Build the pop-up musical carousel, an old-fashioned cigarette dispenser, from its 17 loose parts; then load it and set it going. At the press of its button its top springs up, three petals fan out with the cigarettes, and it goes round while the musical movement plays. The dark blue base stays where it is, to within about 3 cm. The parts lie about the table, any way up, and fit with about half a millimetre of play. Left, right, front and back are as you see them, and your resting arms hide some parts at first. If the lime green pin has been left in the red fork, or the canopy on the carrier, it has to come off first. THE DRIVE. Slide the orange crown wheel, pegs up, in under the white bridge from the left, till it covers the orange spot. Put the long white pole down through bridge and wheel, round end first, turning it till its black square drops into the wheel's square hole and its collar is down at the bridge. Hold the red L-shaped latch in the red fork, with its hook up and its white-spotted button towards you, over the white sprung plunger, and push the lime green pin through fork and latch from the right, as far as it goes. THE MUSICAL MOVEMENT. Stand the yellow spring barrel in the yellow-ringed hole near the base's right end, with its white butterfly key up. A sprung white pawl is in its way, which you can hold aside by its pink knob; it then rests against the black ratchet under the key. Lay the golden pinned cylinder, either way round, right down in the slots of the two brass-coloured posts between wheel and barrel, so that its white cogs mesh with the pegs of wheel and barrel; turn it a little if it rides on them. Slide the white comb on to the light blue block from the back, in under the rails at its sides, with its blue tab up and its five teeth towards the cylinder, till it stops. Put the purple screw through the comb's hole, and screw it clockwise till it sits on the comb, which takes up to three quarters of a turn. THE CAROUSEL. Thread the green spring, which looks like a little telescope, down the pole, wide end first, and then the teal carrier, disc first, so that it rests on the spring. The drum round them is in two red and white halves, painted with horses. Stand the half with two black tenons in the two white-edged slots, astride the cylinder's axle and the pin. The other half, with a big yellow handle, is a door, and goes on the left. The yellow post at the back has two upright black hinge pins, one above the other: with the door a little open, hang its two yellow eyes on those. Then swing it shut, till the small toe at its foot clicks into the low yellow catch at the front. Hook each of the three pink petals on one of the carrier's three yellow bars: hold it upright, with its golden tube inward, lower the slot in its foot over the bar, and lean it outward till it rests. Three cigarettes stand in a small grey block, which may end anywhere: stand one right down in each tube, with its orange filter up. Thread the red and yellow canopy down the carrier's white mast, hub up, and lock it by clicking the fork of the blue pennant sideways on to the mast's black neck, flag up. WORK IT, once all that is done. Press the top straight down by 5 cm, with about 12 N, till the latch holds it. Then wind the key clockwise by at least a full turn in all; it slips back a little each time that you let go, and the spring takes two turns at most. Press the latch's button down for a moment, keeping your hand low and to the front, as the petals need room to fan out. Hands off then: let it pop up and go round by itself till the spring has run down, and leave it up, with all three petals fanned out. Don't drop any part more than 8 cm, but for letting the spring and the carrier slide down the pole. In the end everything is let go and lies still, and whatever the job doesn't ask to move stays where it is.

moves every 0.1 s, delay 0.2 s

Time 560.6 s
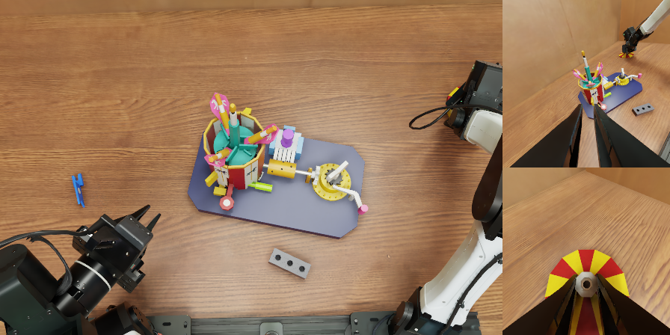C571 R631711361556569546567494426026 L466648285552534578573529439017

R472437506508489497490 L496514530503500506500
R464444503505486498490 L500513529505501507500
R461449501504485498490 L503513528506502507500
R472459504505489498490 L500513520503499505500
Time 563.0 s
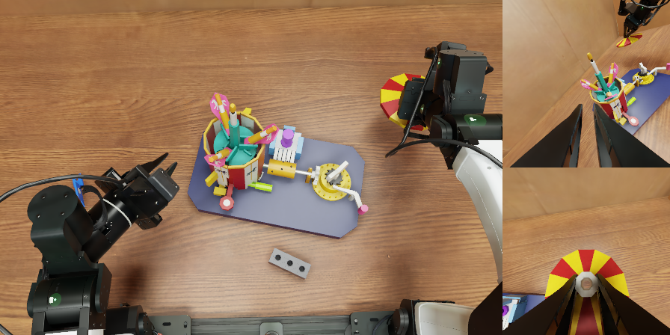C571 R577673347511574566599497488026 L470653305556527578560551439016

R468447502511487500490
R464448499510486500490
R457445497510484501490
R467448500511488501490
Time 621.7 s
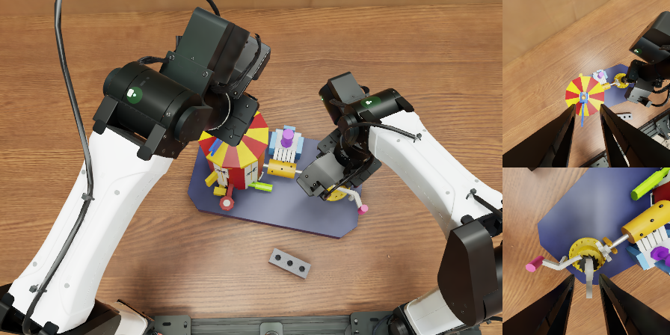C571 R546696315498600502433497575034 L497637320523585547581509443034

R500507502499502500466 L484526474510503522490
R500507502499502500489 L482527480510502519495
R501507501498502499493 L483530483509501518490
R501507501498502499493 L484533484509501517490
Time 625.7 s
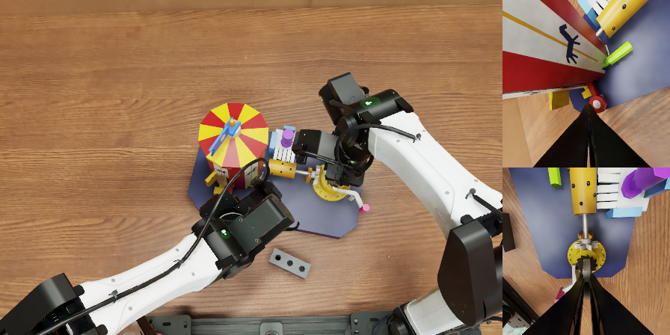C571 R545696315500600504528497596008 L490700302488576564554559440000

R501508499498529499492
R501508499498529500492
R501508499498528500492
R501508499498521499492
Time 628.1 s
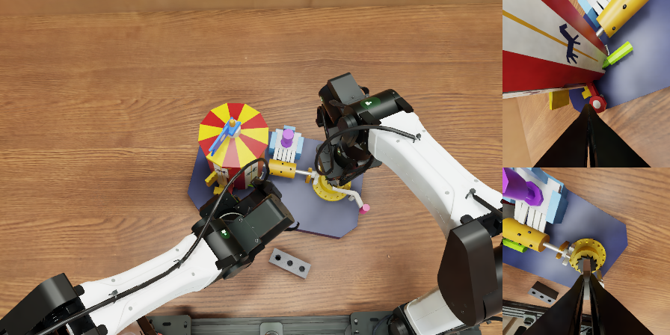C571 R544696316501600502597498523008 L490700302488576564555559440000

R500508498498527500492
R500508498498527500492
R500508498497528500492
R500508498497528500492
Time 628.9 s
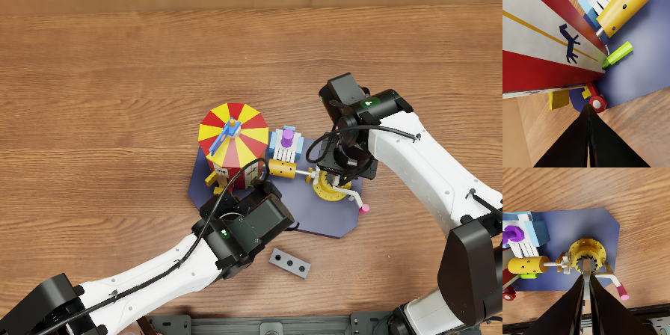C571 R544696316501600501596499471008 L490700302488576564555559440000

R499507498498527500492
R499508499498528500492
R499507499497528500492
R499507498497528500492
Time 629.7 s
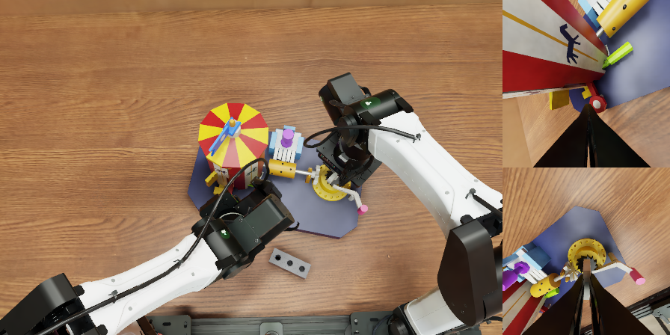C571 R544696317500600500568499427008 L490700302488576564555559441000

R499507499497527500492
R499507499497528500492
R499507499498528500492
R499507499498528500492
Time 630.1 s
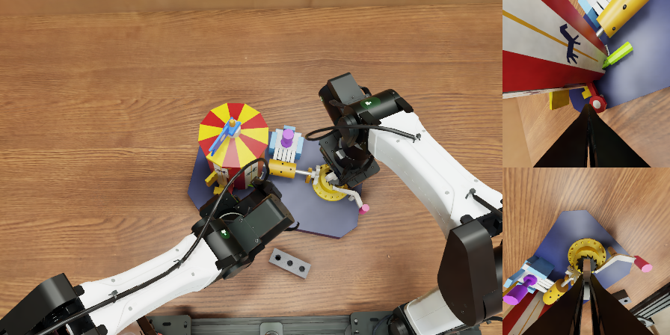C571 R544696317500600499547499412008 L490700302488576564555559441000

R499507499497527500492
R499508499497527500492
R499507499497527500492
R499507499497528500492
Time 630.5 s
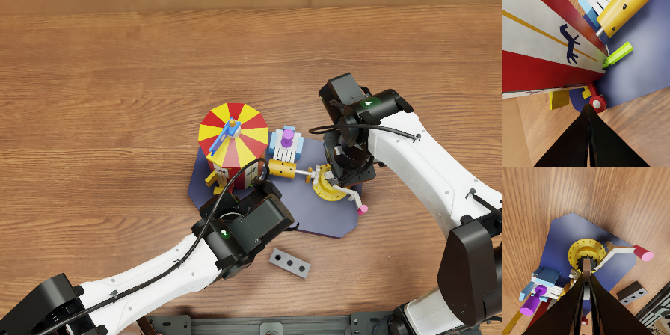C571 R545696317499600499523499403008 L490700302488576564555559441000

R499508499497528500492
R499507500498520500492
R499508500498513500492
R499508500498507499492
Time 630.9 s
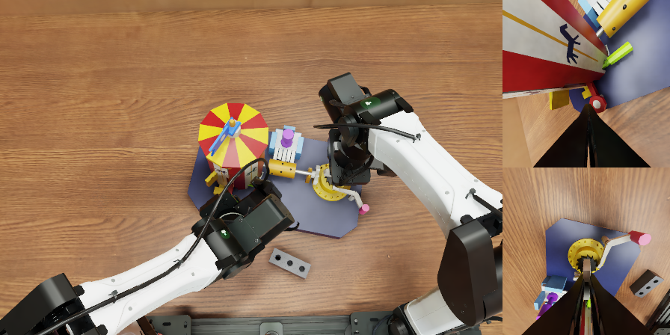C571 R545696317499600499498499400008 L490700302488576564555559441000

R499507500498504499492
R499508500498502499492
R499507500
R499507500
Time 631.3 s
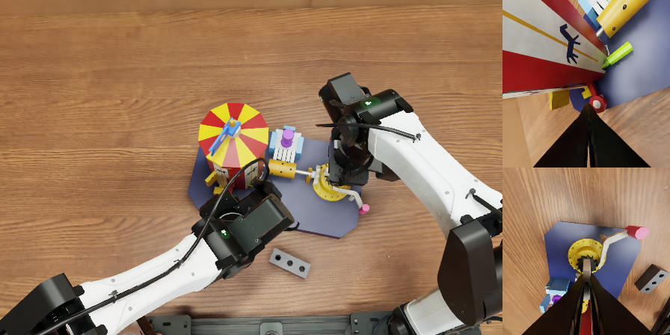C571 R545696317499600499493499400008 L490700302488576564555559441000

R499508500
R499508500498500499540
R499507500498500499540
R499506499498500500540
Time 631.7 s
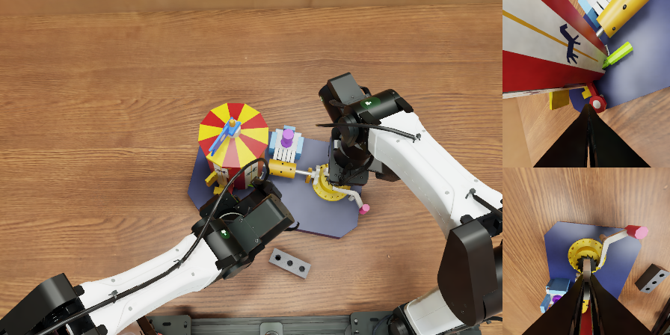C571 R545697317499600499492499400021 L490700302488576564555559441000

R498499500500500500520
R498497501501499501512
R498497501
R498497501
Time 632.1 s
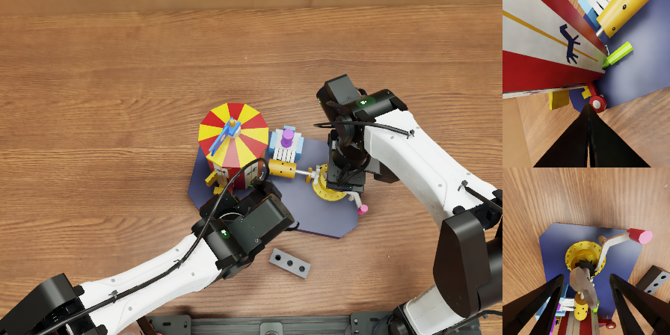C571 R545699317500600496492496400065 L490700302488576564555559440000

R499497501
R499497501
R498496502
R496496503502499500500
R497496503502491500500
R498496503502484499500
R500496504502478499500
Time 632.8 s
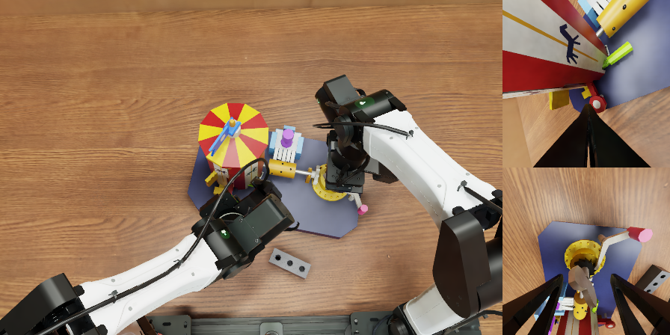C571 R544699316499600496493496400065 L490700302488576564555559440000

R500496504502475499500
R500496505502474499500
R501496504502473499500
R501496504502472499500
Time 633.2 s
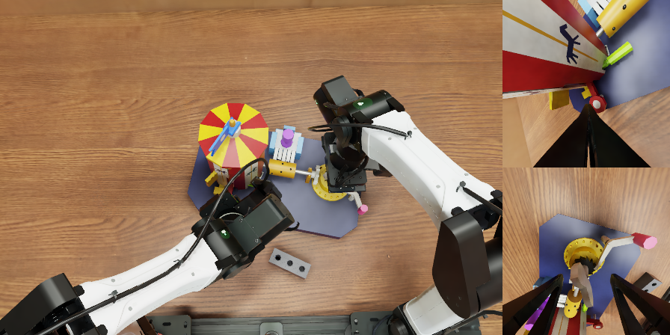C571 R544699316500600496514496401065 L490700302488576564555559440000

R501496504502472499500
R501496504502472499500
R501496504502472499500
R501496504502472499500
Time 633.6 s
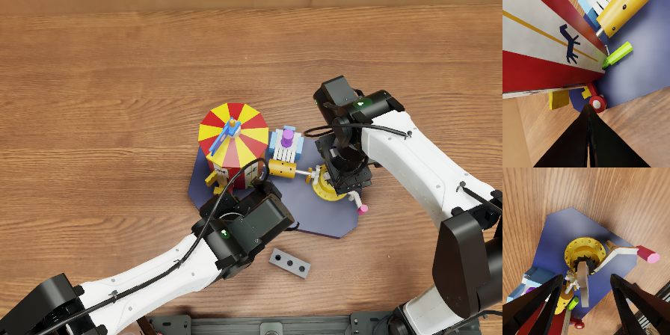C571 R543699316500600496539496408065 L490700302488576564555559440000

R501496504502472499500
R501496504502472499500
R501496504502472499500
R501496504502472499500
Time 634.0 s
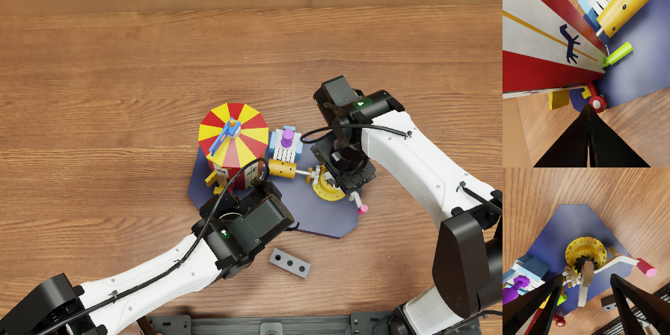C571 R543699316501600497561497421065 L490700302488576564555559440000

R501496503502472499500
R501496503502472499500
R501496503502472499500
R502496503502472499500
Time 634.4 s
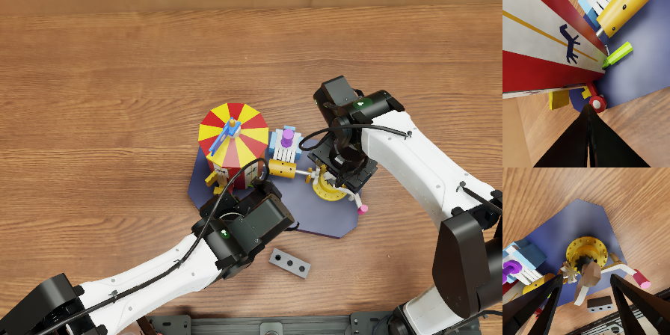C571 R543699316501600497580497440065 L490700302488576564555559440000

R502496503502472499500
R502496503502472499500
R502496503502472499500
R502496503502472499500
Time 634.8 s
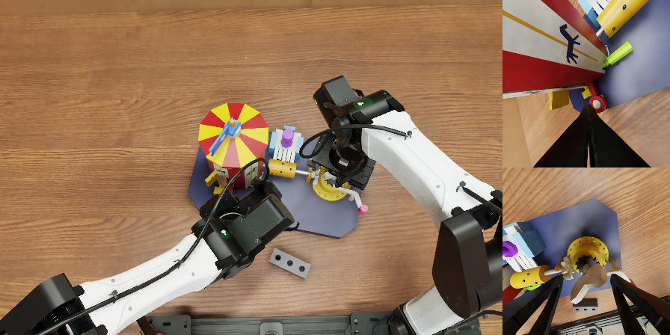C571 R543699316501600498593498463065 L490700302488576564555559440000

R502496503502472499500
R502496503502472498500
R502496503502472498500
R502496503502472499500
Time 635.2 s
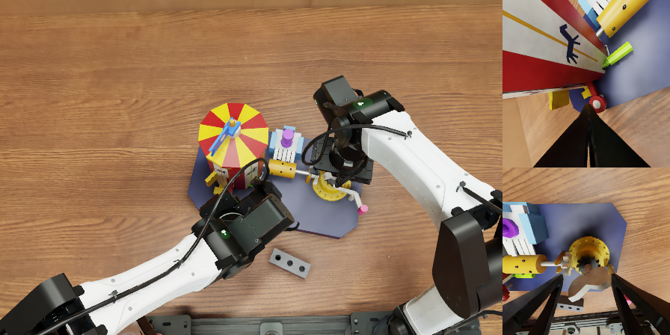C571 R543699315501600498599498488065 L490700302488576564555559440000

R503496503502472499500
R503496503503472498500
R503496503502472498500
R503496503502472498500
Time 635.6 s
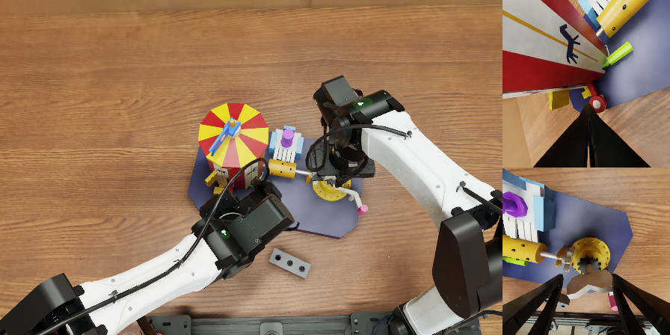C571 R543699315501600499599499514065 L490700302488576564555559440000

R503496503503472499500
R503496503503472499500
R503496503502472498500
R503496502502472498500
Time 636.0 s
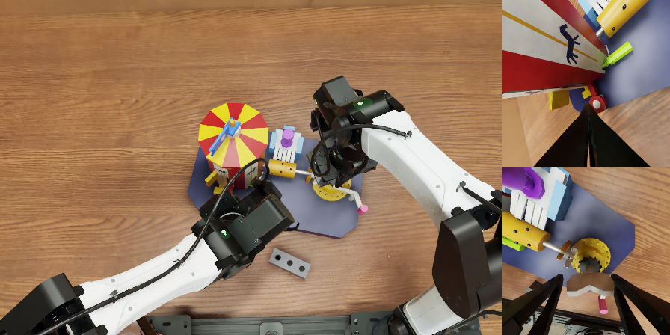C571 R543699315501600500592499540065 L490700302488576564555559440000

R503496503502473498500
R503496502502472499500
R503496502502472499500
R503496502502472499500
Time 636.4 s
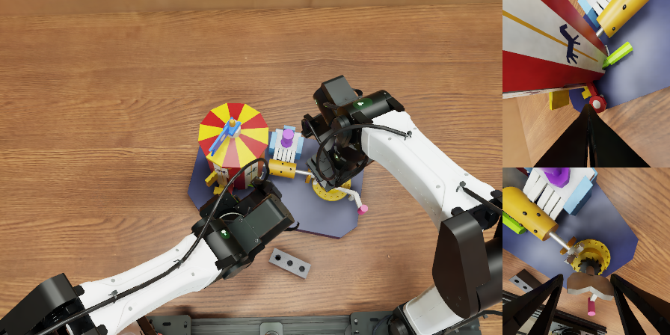C571 R543699315501600500579499562065 L490700302488576564555559440000

R503496503502473499500
R503496503502473499500
R503496503502473499500
R504496503502472499500
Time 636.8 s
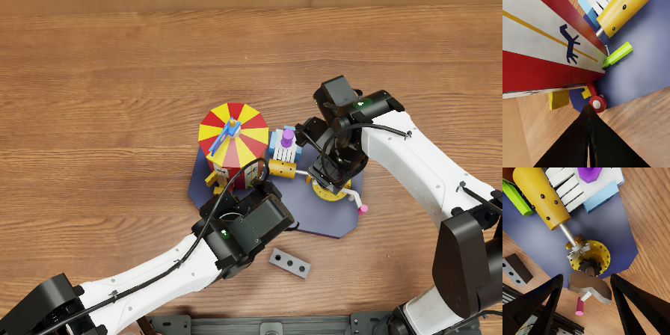C571 R543699315501600500560499580065 L490700302488576564555559440000

R504496503502472499500
R504496503502472499500
R503496503502473499500
R504496503502473499500
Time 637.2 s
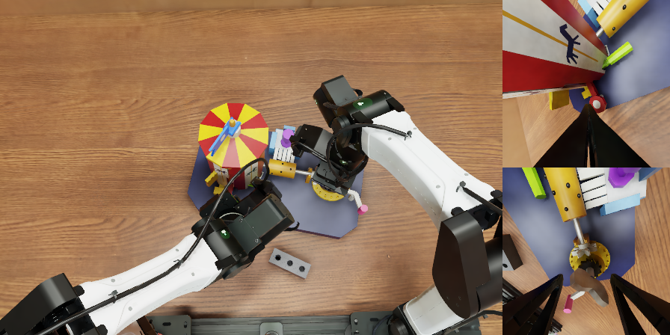C571 R543699315500600501537499593065 L490700302488576564555559440000

R504496503503473499500
R504496504502480499500
R504496503502488499500
R504496503502494499500
